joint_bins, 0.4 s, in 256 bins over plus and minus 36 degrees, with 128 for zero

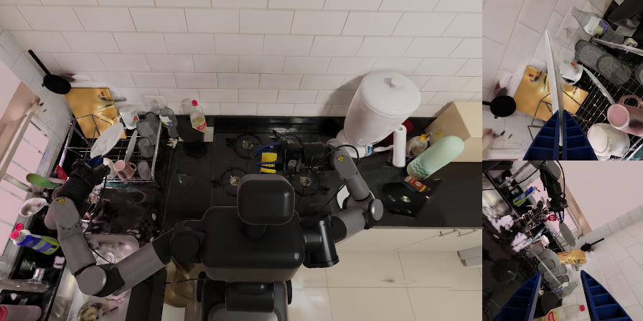R joints -36 -59 -8 -126 50 -61 -2, 278 -28 422, -2 99 -11, 52 10 85, 46. L joints 52 67 66 -90 -42 -48 25, 330 605 319, 94 -11 -33, -34 -51 -79, 3. Camera -197 49 1271, 48 -2 -88, 0 -100 2

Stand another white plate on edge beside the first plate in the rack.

128 128 128 128 128 128 128 116 123 131 122 133 128 126 125 0
